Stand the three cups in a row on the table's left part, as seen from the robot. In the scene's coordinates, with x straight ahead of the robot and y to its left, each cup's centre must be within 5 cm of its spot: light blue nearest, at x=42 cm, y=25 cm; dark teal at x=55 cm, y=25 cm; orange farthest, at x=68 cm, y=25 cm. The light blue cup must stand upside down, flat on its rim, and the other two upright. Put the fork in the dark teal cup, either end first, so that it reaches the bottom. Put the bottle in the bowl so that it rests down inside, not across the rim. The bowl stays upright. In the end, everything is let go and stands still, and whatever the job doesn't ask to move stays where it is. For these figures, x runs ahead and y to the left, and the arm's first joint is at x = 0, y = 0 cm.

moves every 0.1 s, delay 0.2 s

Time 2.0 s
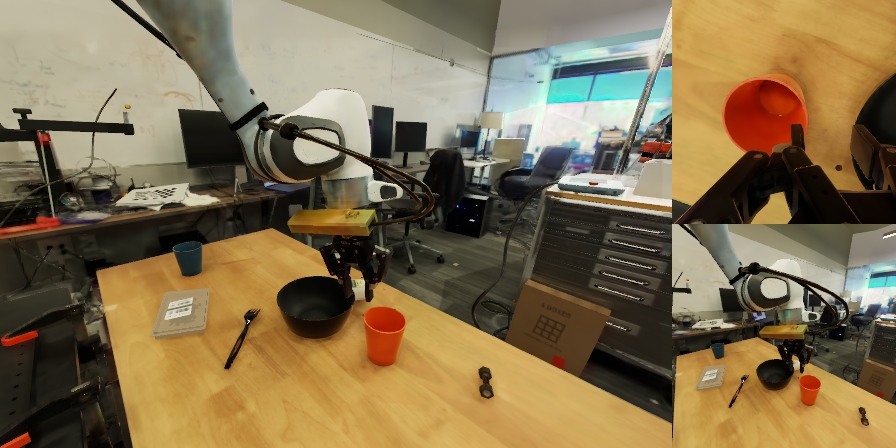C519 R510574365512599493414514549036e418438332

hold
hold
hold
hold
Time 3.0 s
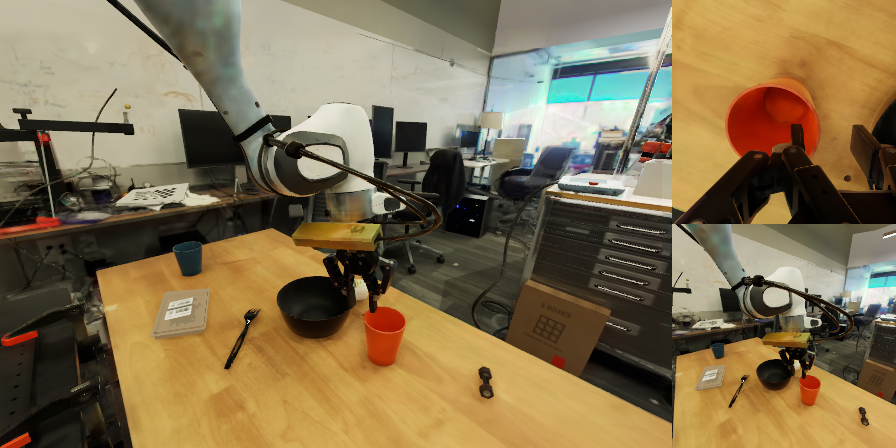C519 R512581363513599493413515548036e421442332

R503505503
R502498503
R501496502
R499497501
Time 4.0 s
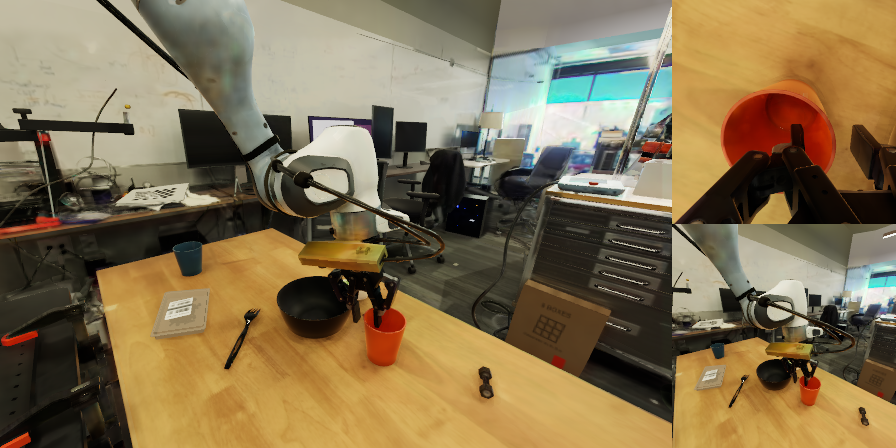C519 R514587363514599493414515548036e424447334

R497499499
R497499499500500501464
R497499499500500501464
R498499499500500501467
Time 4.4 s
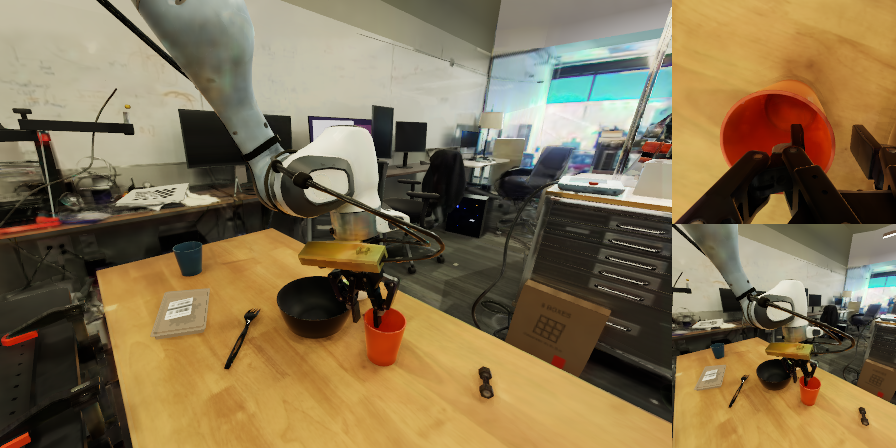C519 R514587363513599493414515548035e424447334

R498499499500500500475
R499499500500500500485
R499499500500500500493
hold
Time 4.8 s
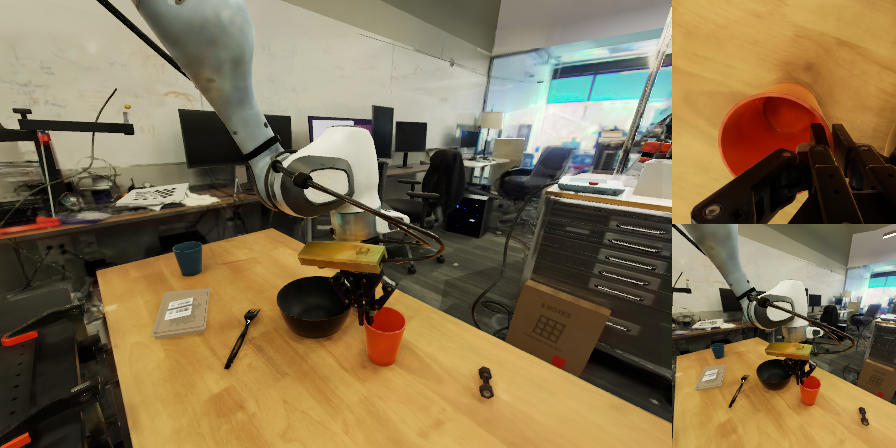C519 R514587363513599493413514548005e424447334

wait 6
R500485500
R500471500
R495448507500497500497
R488431514500494500497
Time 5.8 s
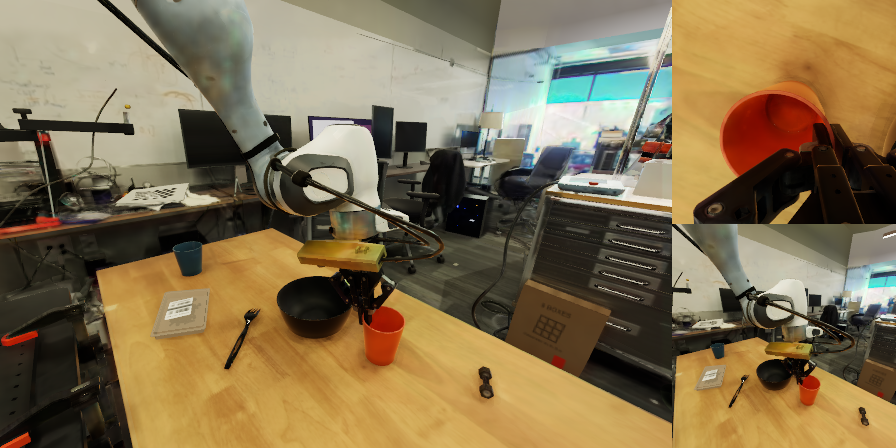C519 R513586363512599493413514548004e424445333

R474428530499490500497
R461432542499487500497
R450448554498483499497
R445463560498481499497
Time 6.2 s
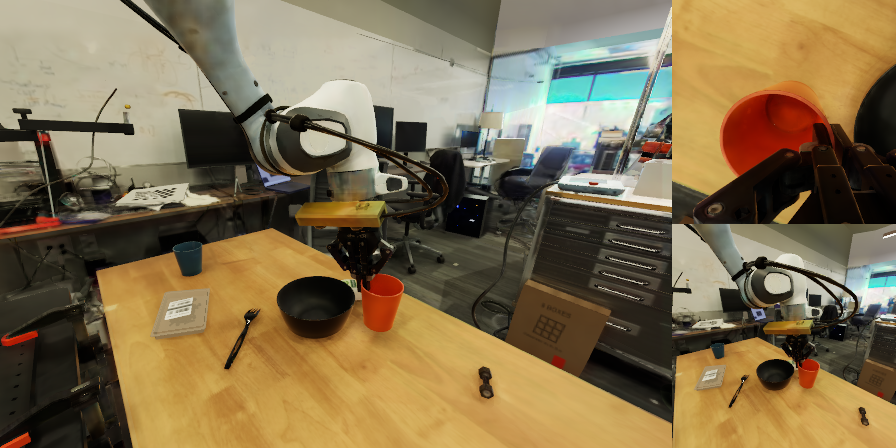C519 R511569369512599495411513543004e417436331

R444477562498479499497
R445486563498479499497
R448491562498478499497
R450494563498477498497
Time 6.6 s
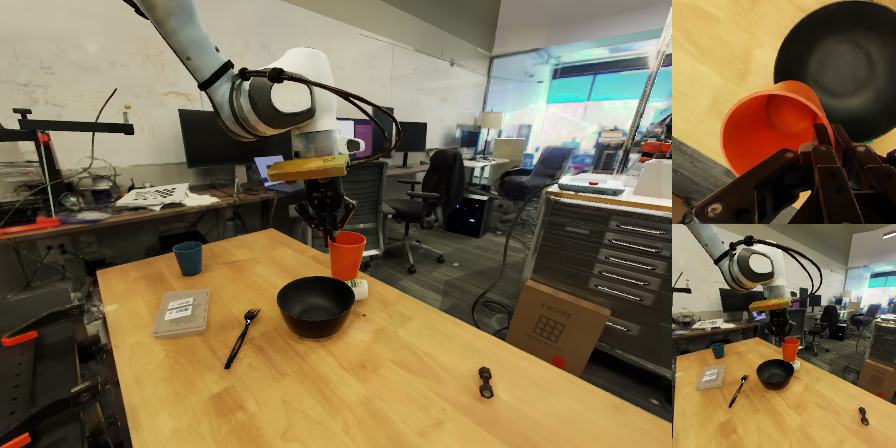C519 R493557389513599498404513525003e406428331

R452496564499476498497
R452498565499476498497
R454501566499477498497
R456503569499477497497
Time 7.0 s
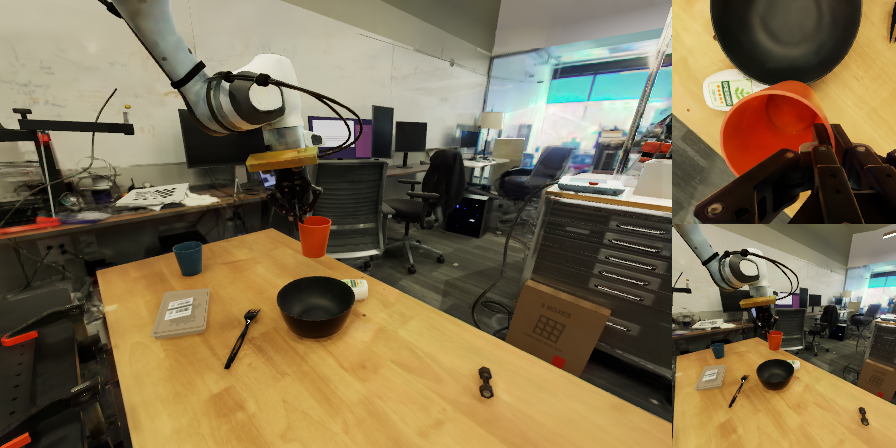C519 R475555409513599501401512502003e401427335

R458509572499478497497
R460516574499479498497
R463530573499481498497
R466541572499482498497
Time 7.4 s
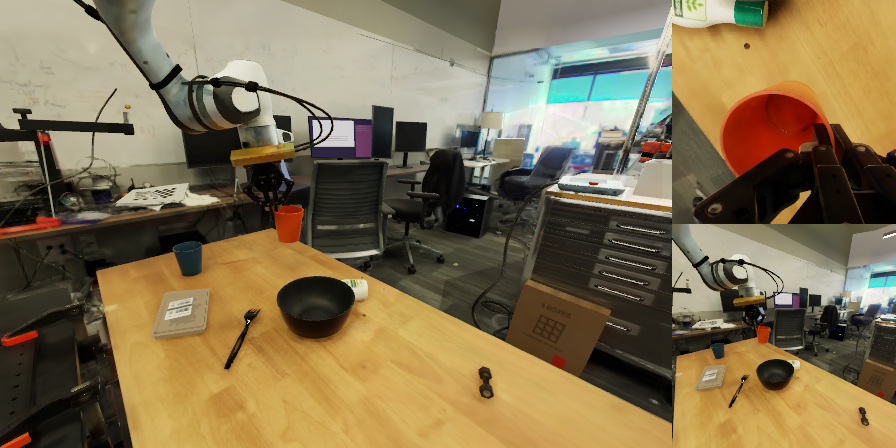C519 R457555428513599504403513479003e397428340

R476556561499485498497
R485567552499488498497
R499566537500492498497
R508561527502495497497
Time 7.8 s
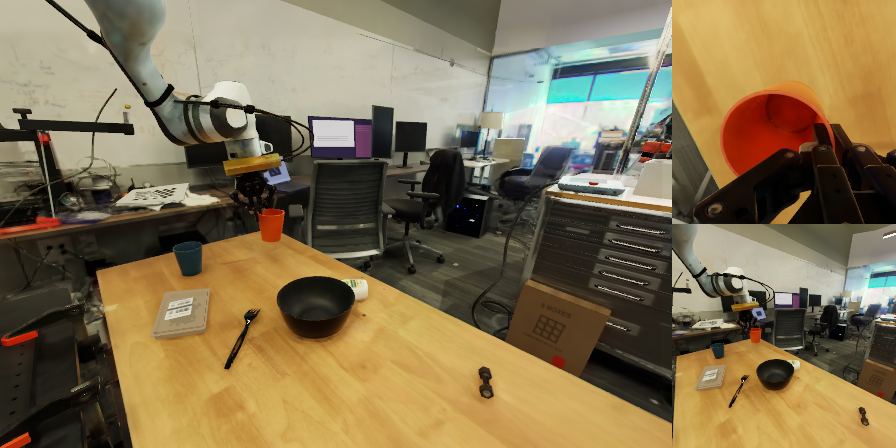C519 R442564445511599505409512461003e397436350

R514548520502498497497
R515536516502499497497
R514525515502499496497
R512519515502499496497
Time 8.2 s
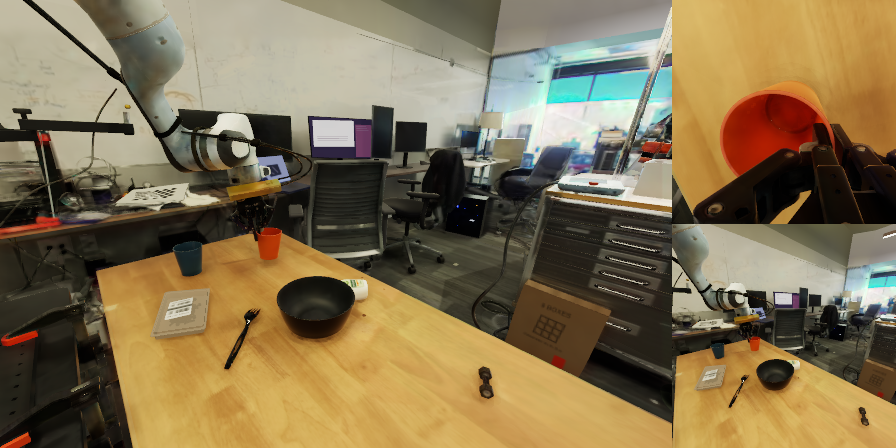C519 R440580449510599504410511457003e400446358

R511514514502499496497
R510511513502500496497
R510509512502500496497
R510508511502500496497
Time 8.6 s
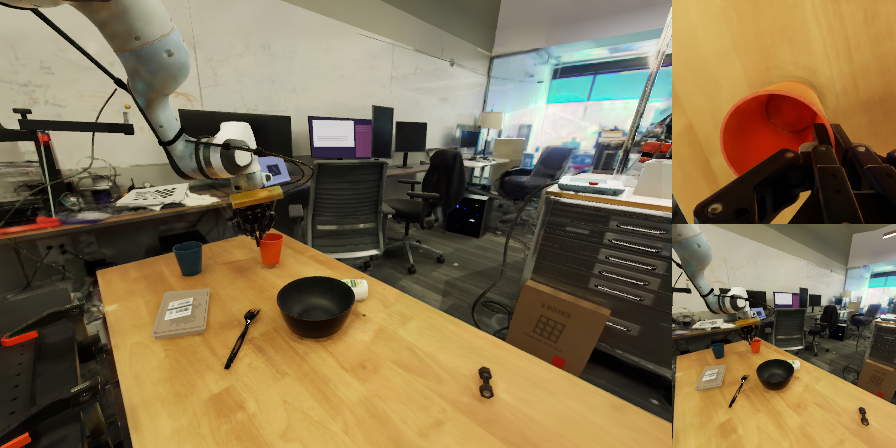C519 R441584450510599504410511457003e401449359

R510508511502500497497
R509508511502500497497
R508508510501500497497
R505506507
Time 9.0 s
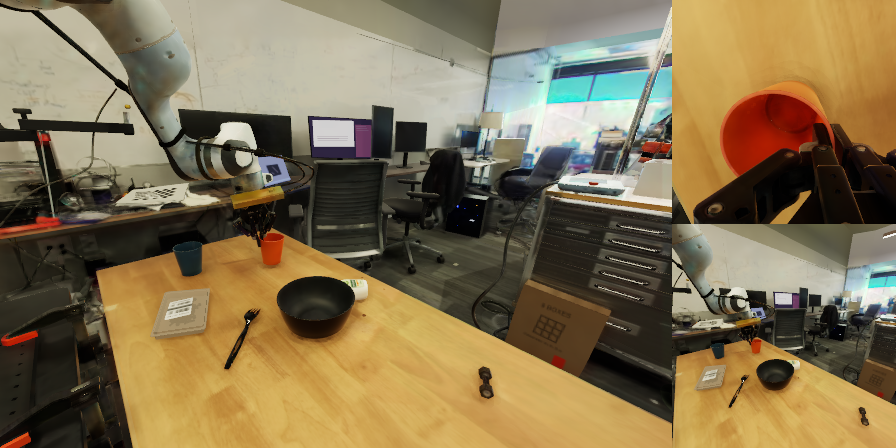C519 R442584451511599505411512457003e401450360

R502504505
R501501502
hold
R500499498
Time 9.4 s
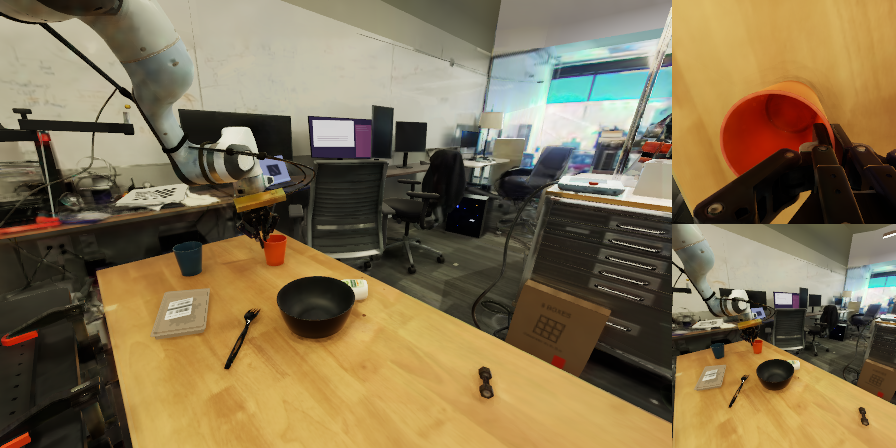C519 R443587453513599506411514456003e401453361

R500499497
R499498498
R499498498
R499499498
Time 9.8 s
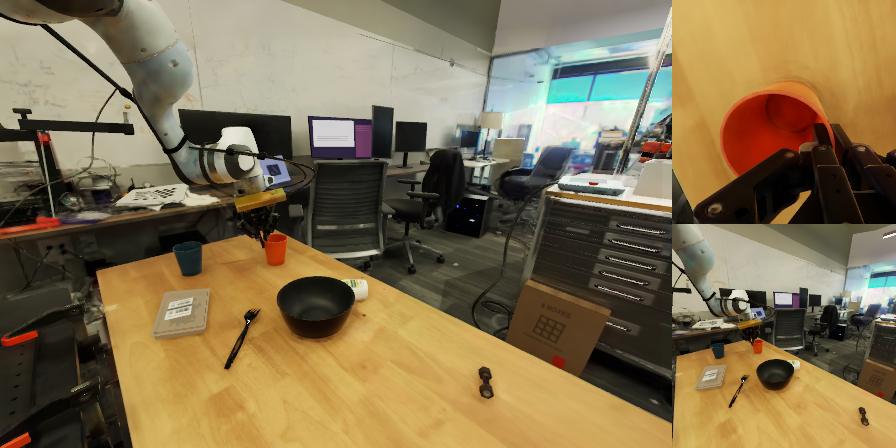C519 R443587453513599506411515457003e400453362

R499499498
R499498498
R499499498
R499498498500500500533
R499498498500500500533
R499498498500500500532
R499497498500500501523
R497485497500500501514
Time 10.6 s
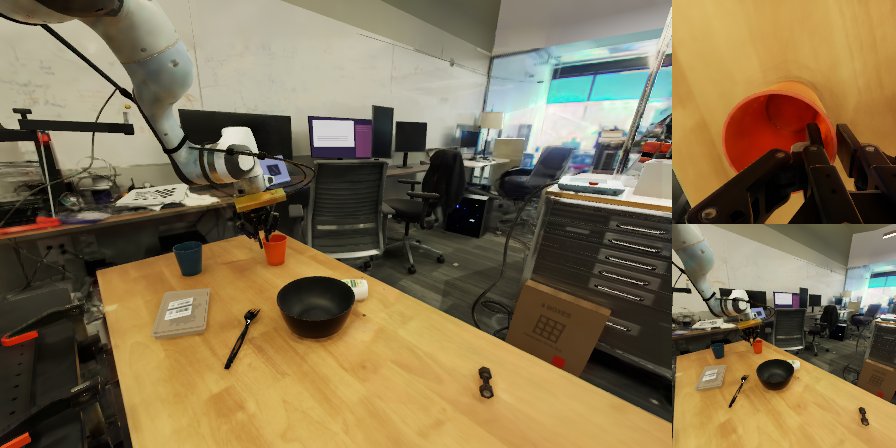C519 R443587453514599506411515457018e400453362

R495473496500500501506
R485457491499505503500
R475444486497510505500
R452457476496519510500
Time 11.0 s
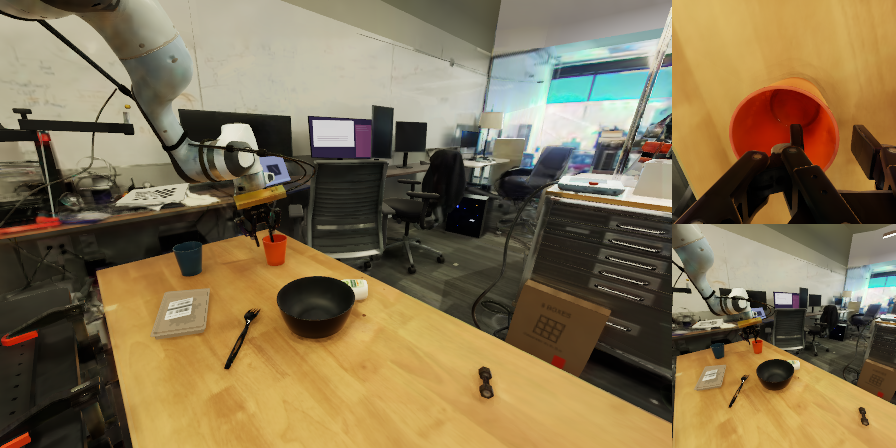C519 R444583454514599507411516457037e400450360

R433475468495526514500
R420494462495531518500
R416505460496534519500
R421507462497532517500
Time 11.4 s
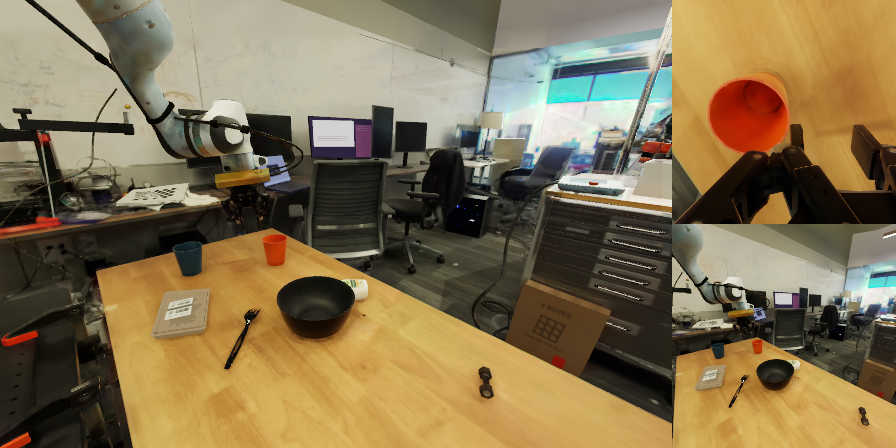C519 R432572450506600503404507475037e396441355

R427505465499529515500
R442501473500521511500
R455499479501515507500
R473497487502509504500
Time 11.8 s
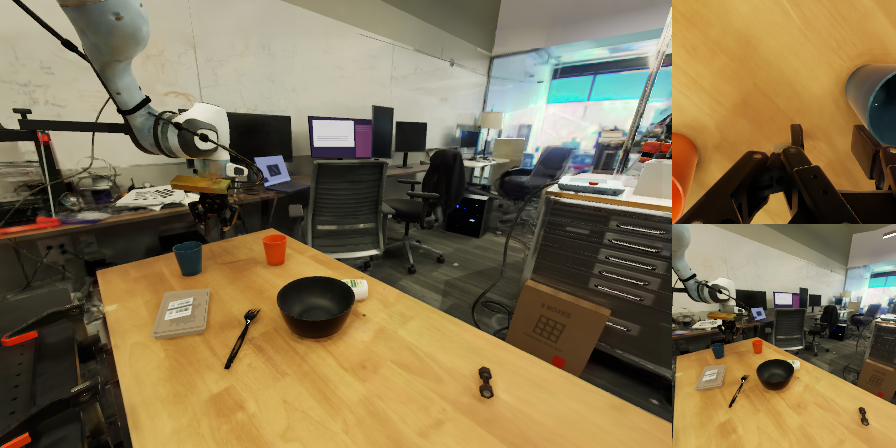C519 R409575439490599499401490505037e392435352

R486496494502506502500
R493496498502504502500
R496496501502503501500
R497496503
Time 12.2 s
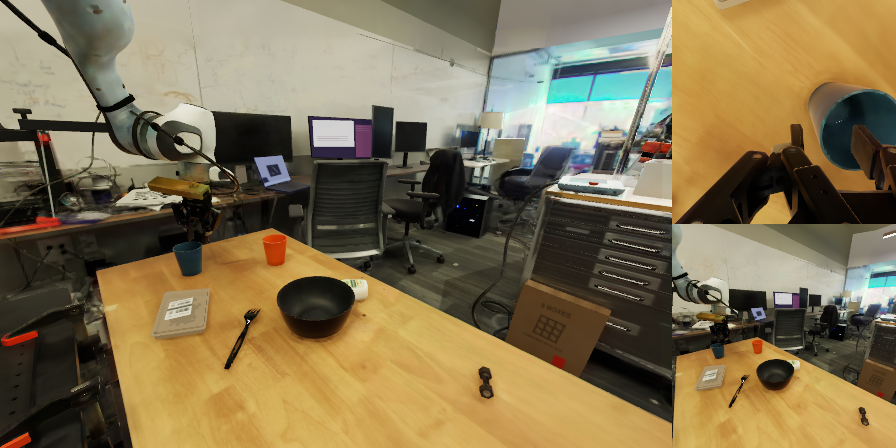C519 R401575435486599500402486514037e390432350

R497497503
R497497503
R497498502
R498499501
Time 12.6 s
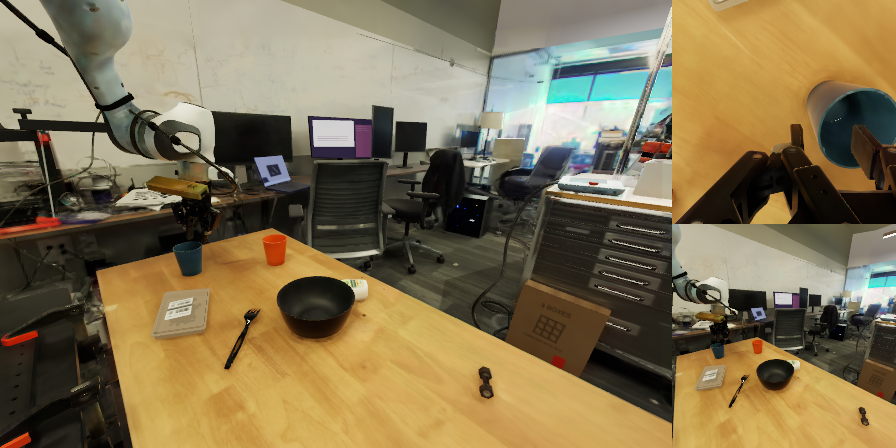C519 R400575435486599502402486516037e390431349

hold
hold
hold
hold
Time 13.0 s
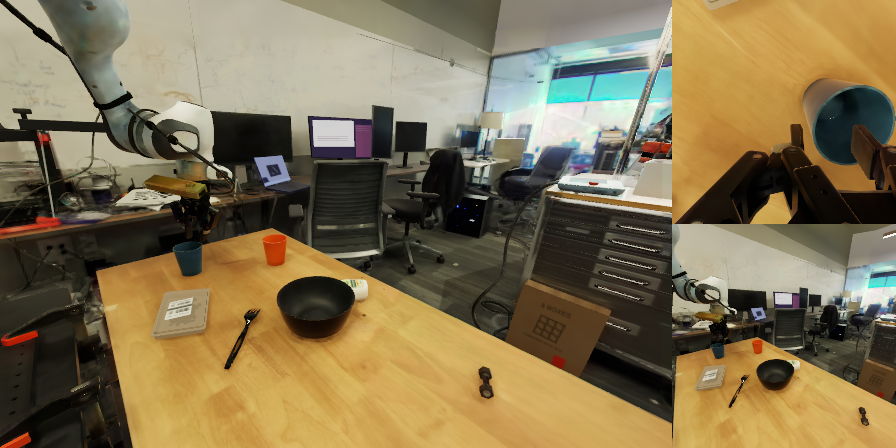C519 R399574435485599502402485517037e389431349

R501514503
R500528506
R499539506
R497546506
R499537507
R501526508
R503514510
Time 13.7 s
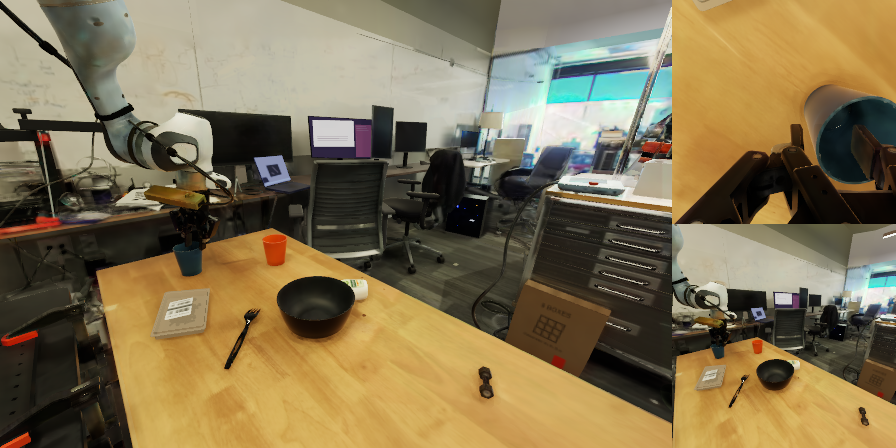C519 R398582434485599503403485517037e390434352

R505508510
R505506509
R504506508
R503507506
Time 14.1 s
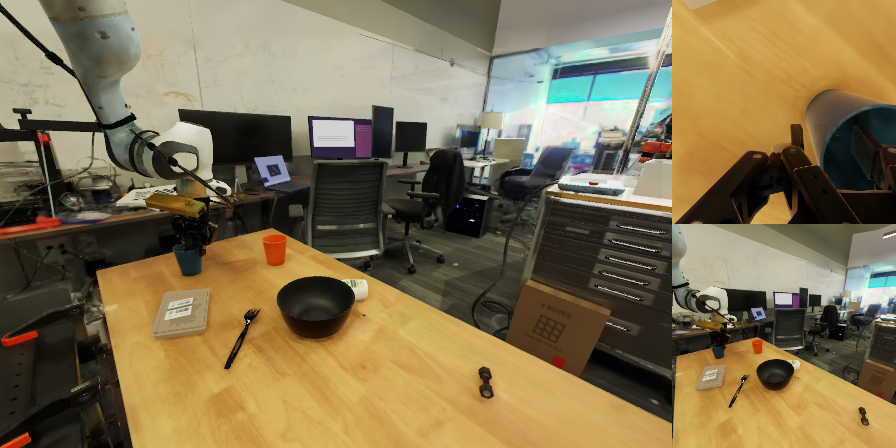C519 R398585435485599503403485517037e391437354

R502506503
R501505501
R501502499
hold
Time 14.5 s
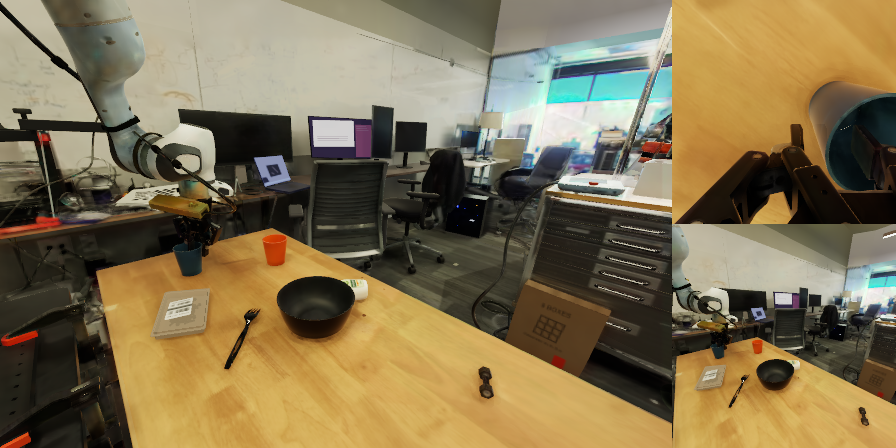C519 R399586437485599503402485516037e391439356

R500498498
R499497498
R499497498
R499497498
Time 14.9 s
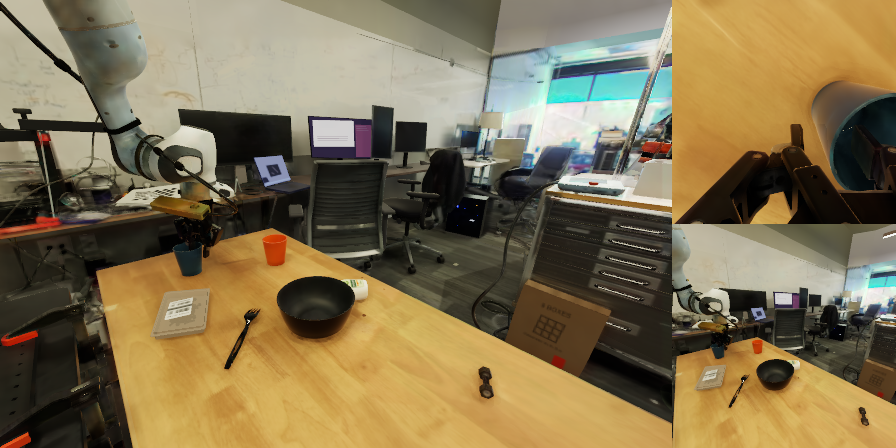C519 R399587437486599503402485516037e392439356

R499497498
R499497498
R499497499
R500497499
R500497499500500500464
R499498499500500500464
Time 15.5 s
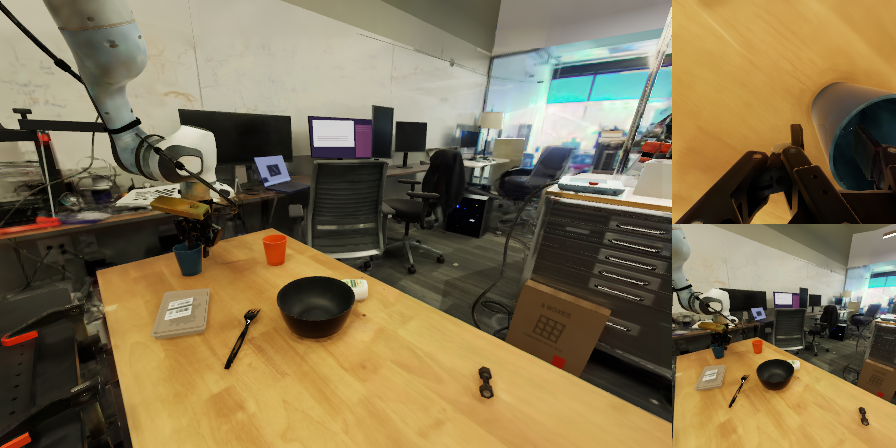C519 R399587437485599502402485516037e392439356

R499499498500500500466
R499500498500500500475
R499500498500500500484
R499500498500500500493
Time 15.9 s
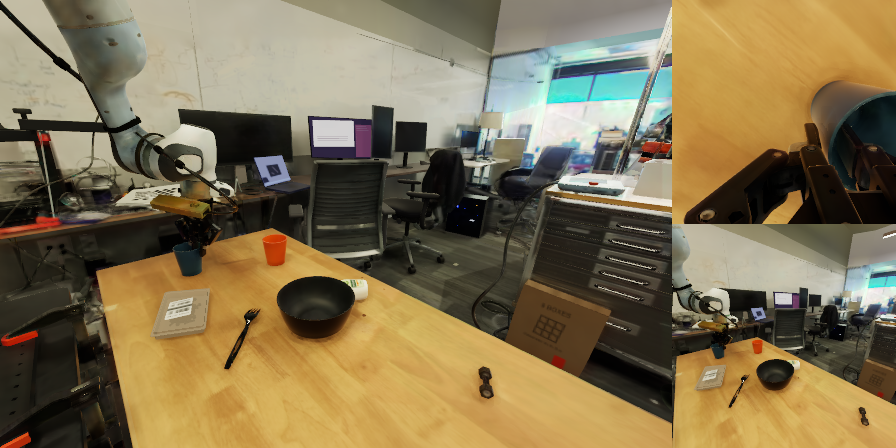C519 R399586437485599502402485516012e392439356

R499501498
R499501498
hold
hold
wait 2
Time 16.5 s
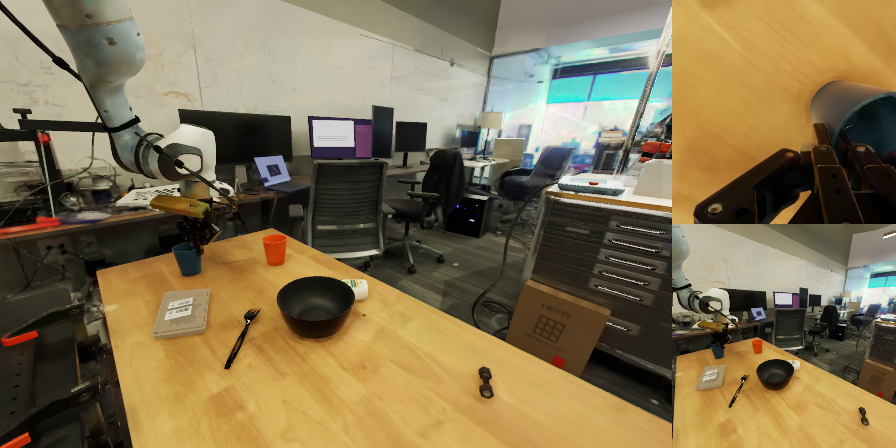C519 R399586437485599502402485516004e391438356

hold
R500488501
R500475501
R512461499500502500497
R524449497500504501497
R548457493499508501497
R566470489500510501497
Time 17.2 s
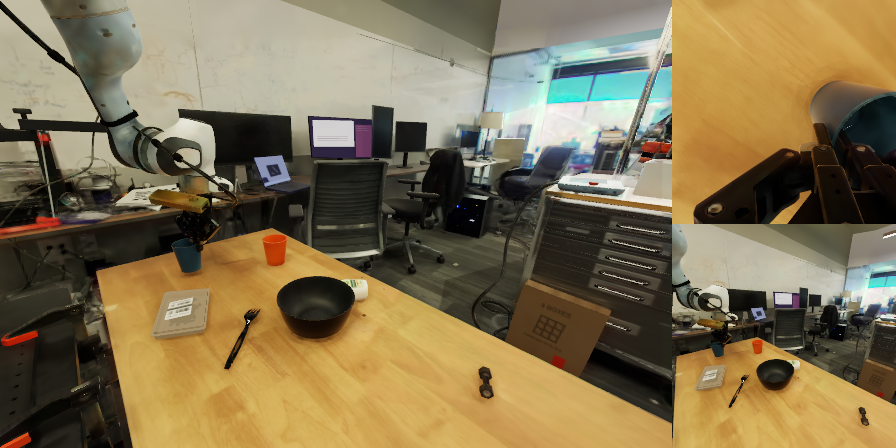C519 R400581437486599502402486515004e391436353

R577485487500511502497
R581494489500511502497
R565511495500509503497
R549524503501507503497
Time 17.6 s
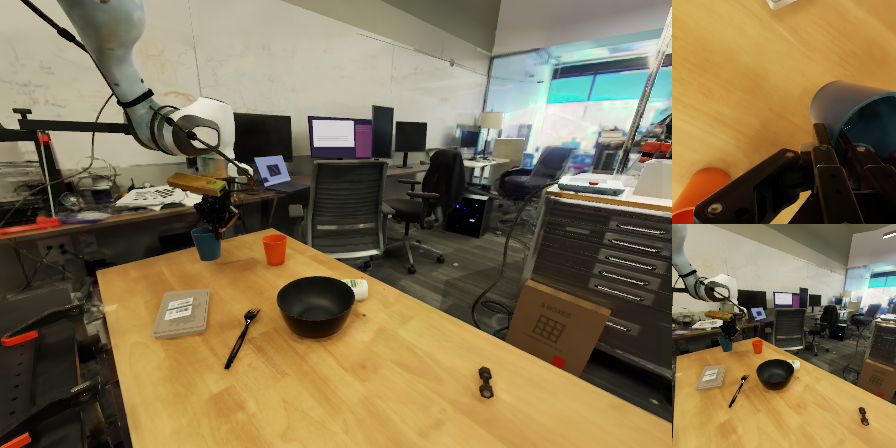C519 R419572432488599503404488525004e394432347

R525535509501504503497
R511541513501502503497
R505537516502501502497
R505531517503500502497
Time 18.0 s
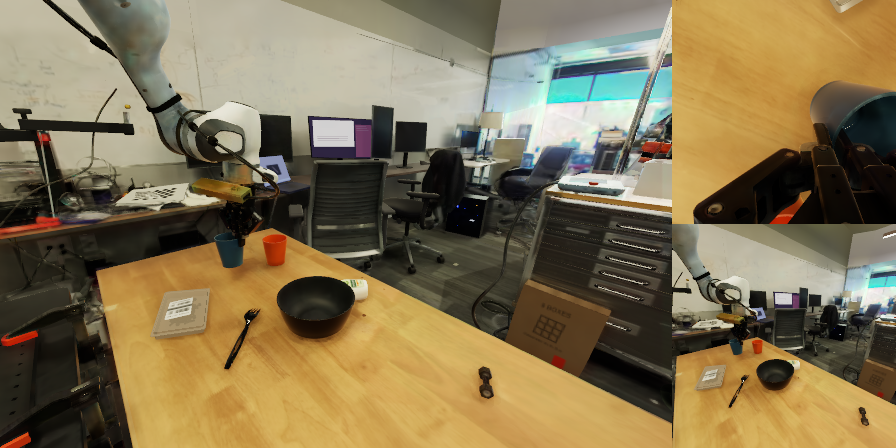C519 R433576428487599502406487532004e400435347

R505523517503500501497
R506517516503500501497
R506511515503500501497
R506508515503500501497
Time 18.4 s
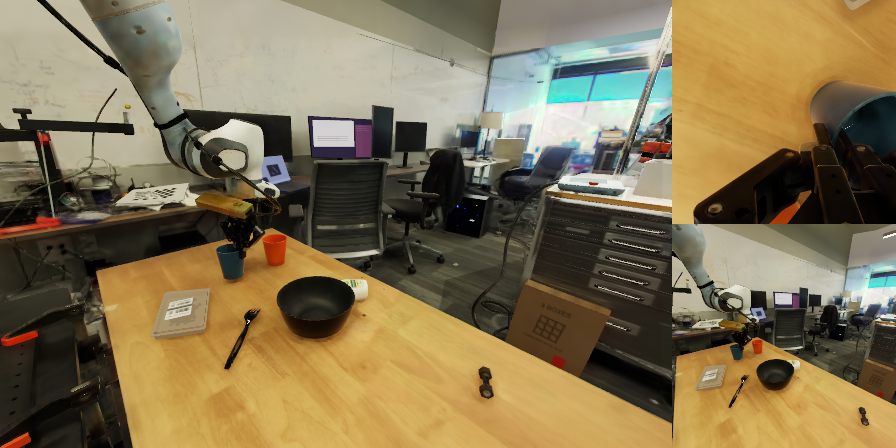C519 R433584428486599502406486532004e403440350

R506506514503500500497
R505505514503500500497
R505505513503500500497
R505505513
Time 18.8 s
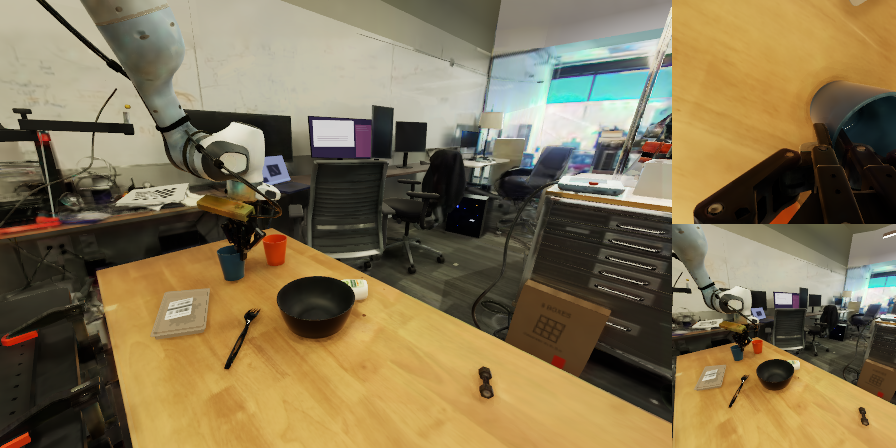C519 R433585429486599502406486532004e403441351

R504505511
R504505507
R503503504
R501501501
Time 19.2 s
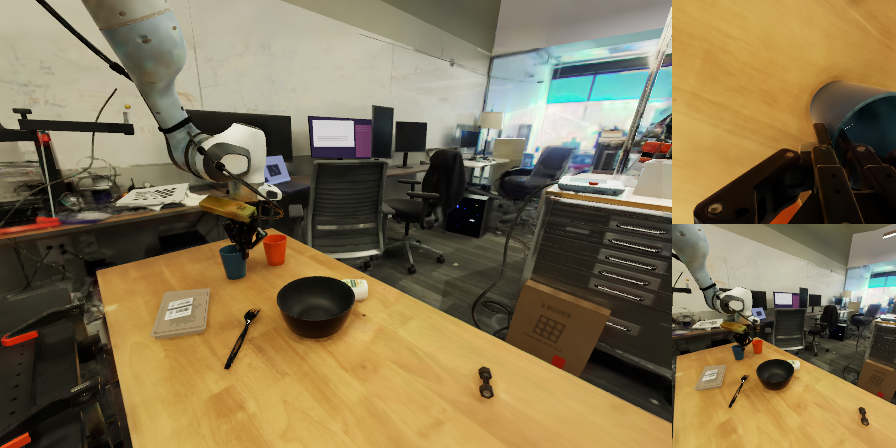C519 R434586431486599504406485532004e404442352

hold
R499501498
R499501498
R499501498
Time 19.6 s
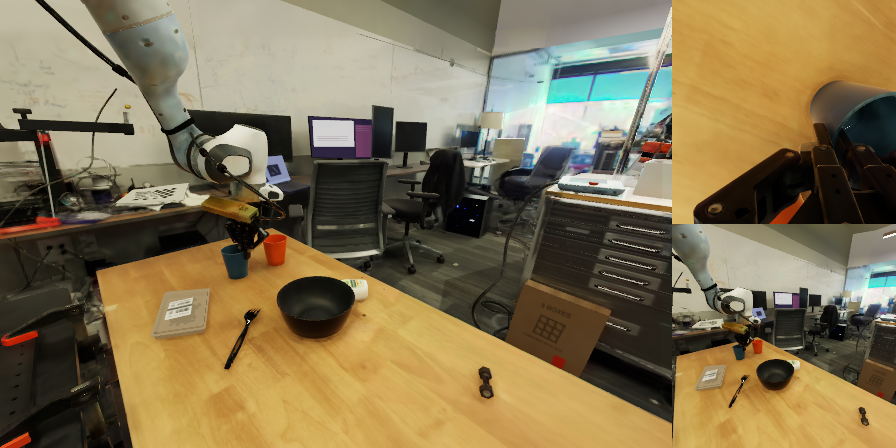C519 R434586432486599505406485532004e404443352

R499501498
R499501498
R499501498
R499501498
R499501498
R499501498500500501533
R499500498500500501533
R499500498500500500531
R500497500500500500522
R503481500500500500514
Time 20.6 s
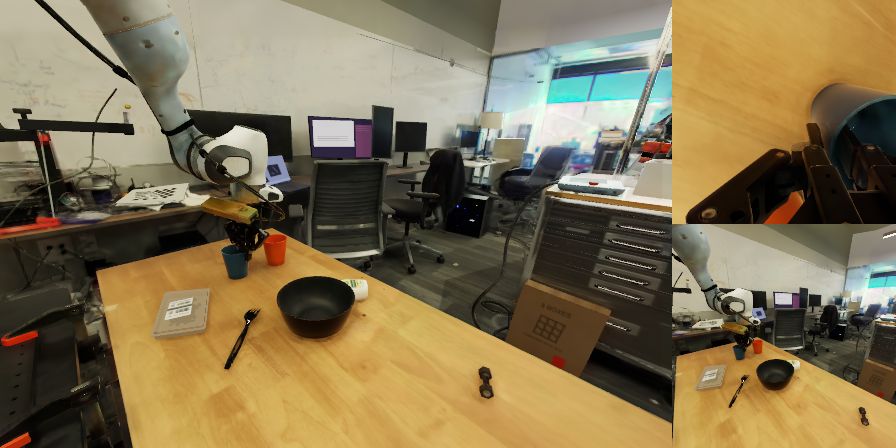C519 R434587432486599504406485532018e404443353

R505467500500500500506
R521452495499507498500
R534441489498514497500
R555457481495525494500
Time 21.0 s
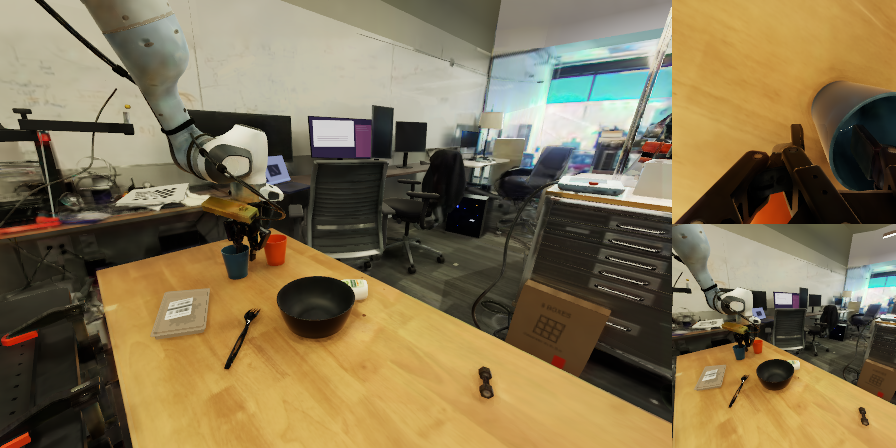C519 R435585432487599505406486532036e403442352

R568476475494533493500
R575496474491540492508
R579509475489544491508
R581516480487546491526
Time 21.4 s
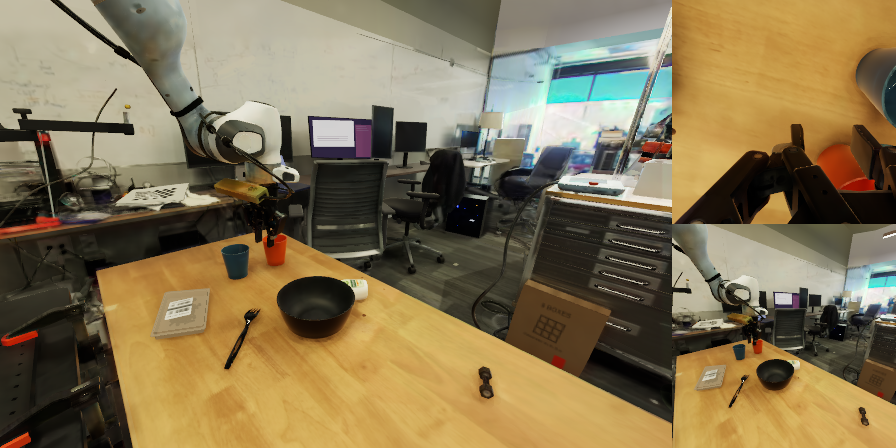C519 R452574428494600506416492554037e402438349

R583519484485547492520
R583520486484544493537
R584520487484542494528
R579519489486535495520
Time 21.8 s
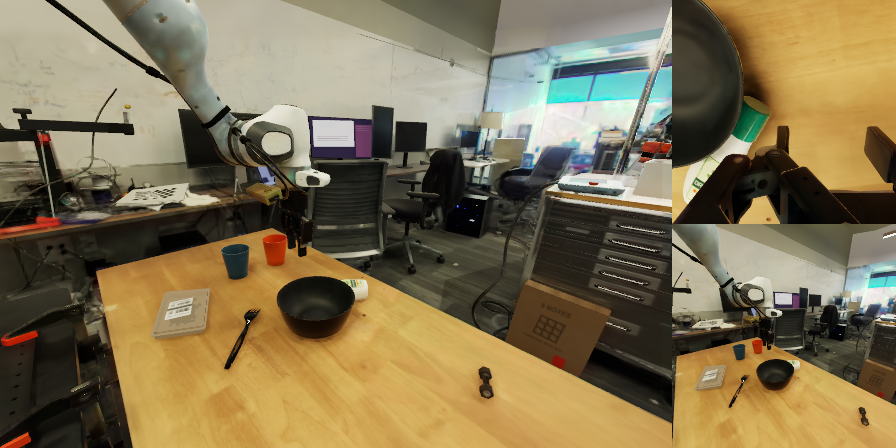C519 R476577419502600496449505586059e405445353

R573518491488530496512
R560517494491523498500
R550515496493518499500
R532511500496512500500
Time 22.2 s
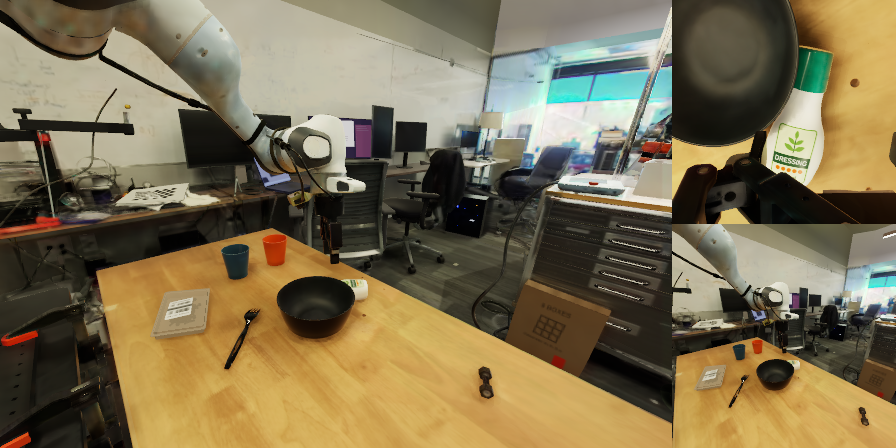C519 R498581413503598482481518596083e413461358

R518507503497508500500
R508503504498505501500
R502500503498504501500
R501498501499504501500
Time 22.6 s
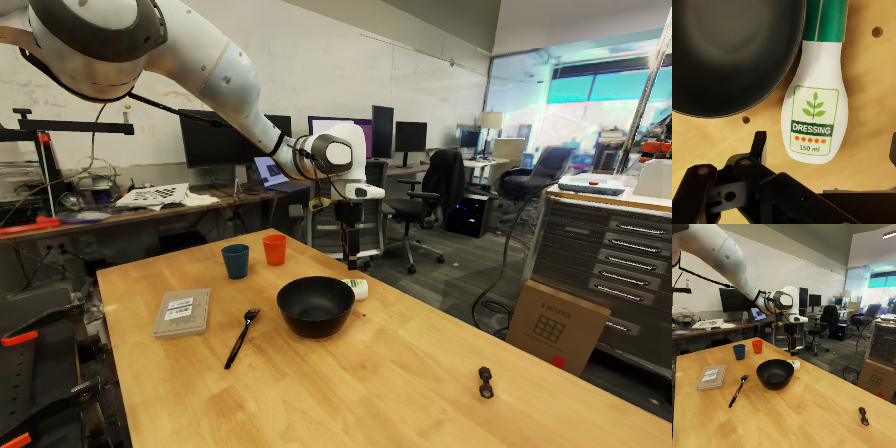C519 R507585413502598479490521597083e419474358

R501498499499504501500
R501499498499503501500
R501500498
hold
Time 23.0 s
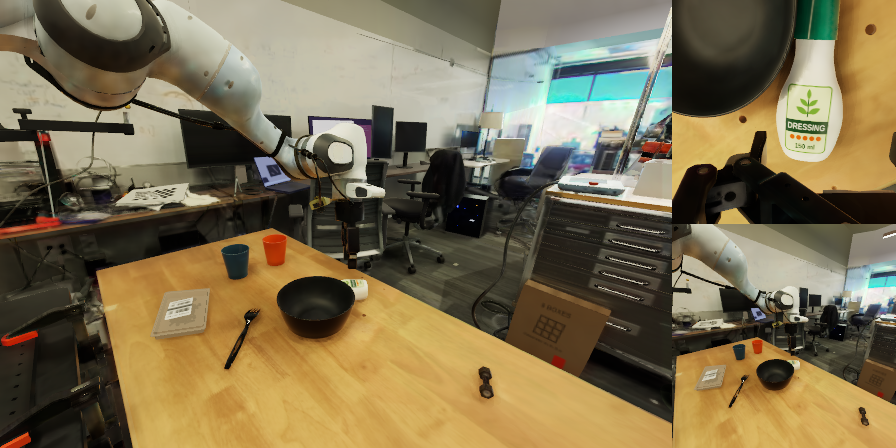C519 R508584413502597478492522597083e419476358

hold
hold
hold
hold
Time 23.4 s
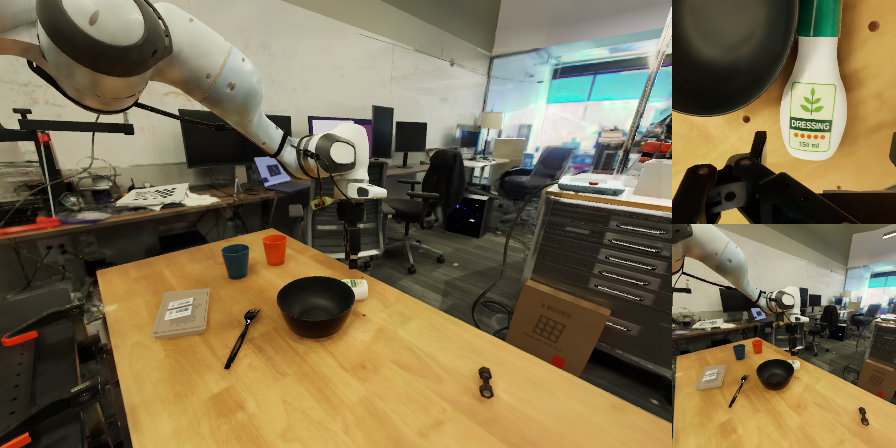C519 R508584413501597477493523597083e420478358

hold
R504511497
R510523494
R509534491
R507540490
R505536492
R504529497
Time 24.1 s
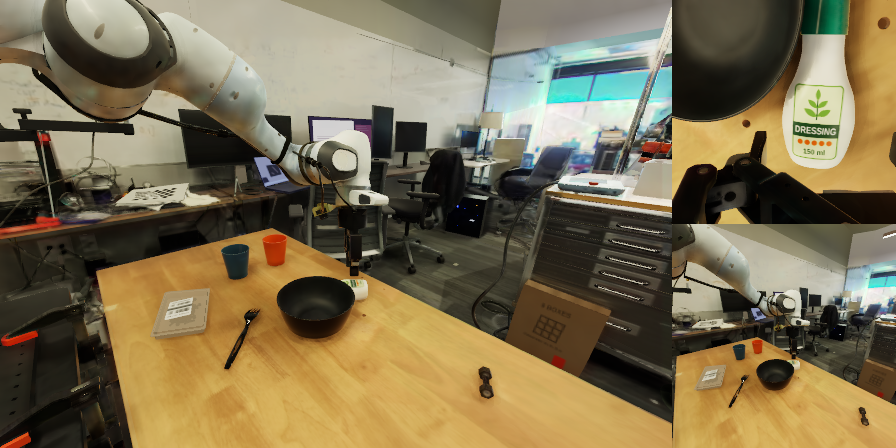C519 R509590411500597476494523597083e421481357

R504520500
R504514502
R505508503
R505504503
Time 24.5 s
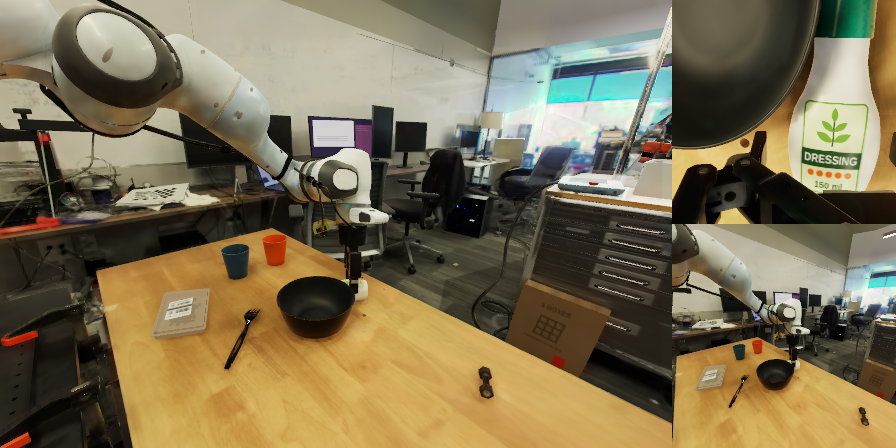C519 R509599408499597476494524597083e422486357

R505503503
R505502503
R505502503
R505502503
R503502502
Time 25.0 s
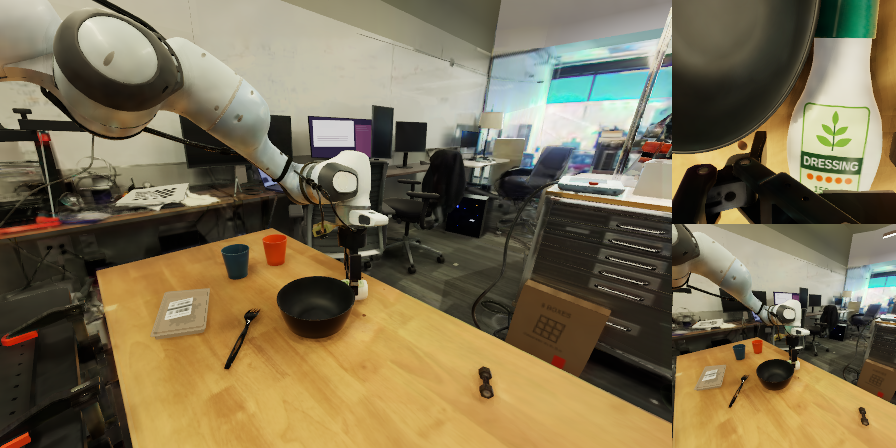C519 R509600408500597476494524597083e422487357

R502502501
hold
hold
hold
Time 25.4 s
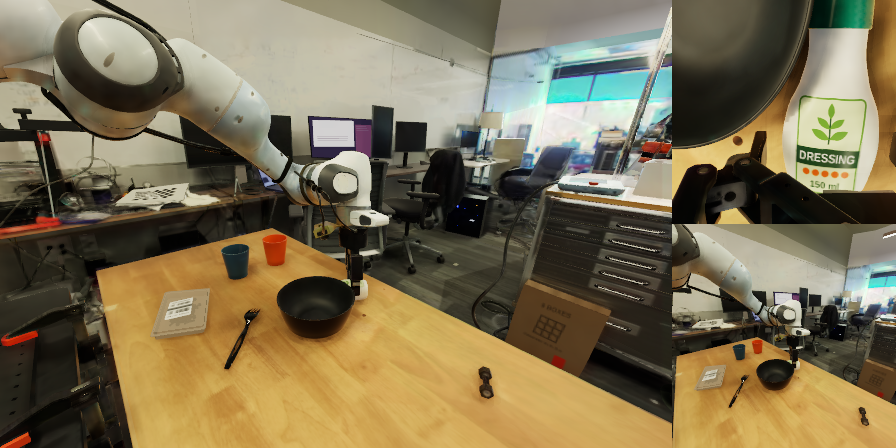C519 R510600409501597477494523597083e422487357

hold
hold
R499500499500500500460
R499500499500501500460
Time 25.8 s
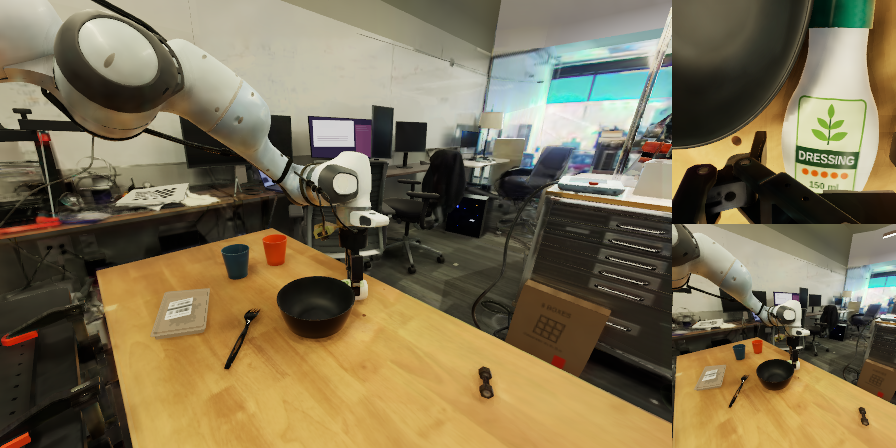C519 R510600409501597477494523597083e422487357

R499500499500501500460
R499500499500501500460
R499500499500500500460
R499500499500500500460
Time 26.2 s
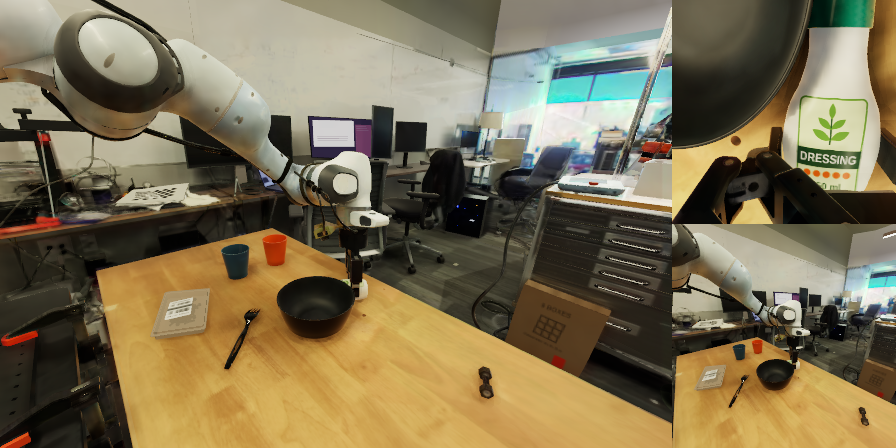C519 R510600409501597478494522597062e422487356

R499500499500500500460
R499500499500500500460
hold
hold
